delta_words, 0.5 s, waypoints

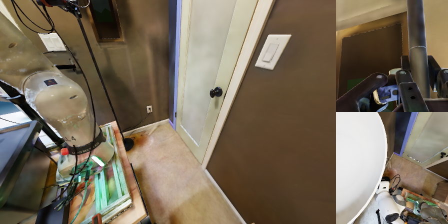R -578 -101 920, 0 62 79, -100 0 1, 18. Camera 1221, -1 59 80, 100 1 0

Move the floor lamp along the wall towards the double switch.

R left 17 up 6 near 50 tipaway 2 ccw 2 tipright 1 close 18
